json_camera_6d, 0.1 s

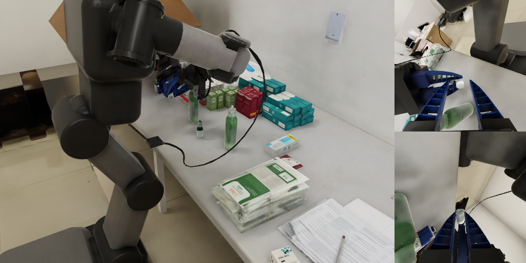R -101 -152 1281, -74 53 42, -62 -28 -74, 21. L -107 -164 1289, 12 89 -43, -78 35 52, 49. Camera 708, 0 -85 -53
{"right": {"position": [-0.101, -0.152, 1.281], "rotation": [0.276, 0.802, -0.530, -0.616, -0.275, -0.738], "gripper": 0.021}, "left": {"position": [-0.107, -0.164, 1.289], "rotation": [-0.616, -0.274, -0.738, -0.778, 0.354, 0.519], "gripper": 0.049}}

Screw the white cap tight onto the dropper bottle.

{"right": {"position": [-0.101, -0.152, 1.281], "rotation": [0.276, 0.802, -0.530, -0.617, -0.275, -0.737], "gripper": 0.000}, "left": {"position": [-0.107, -0.161, 1.287], "rotation": [-0.614, -0.275, -0.740, -0.780, 0.353, 0.517], "gripper": 0.008}}
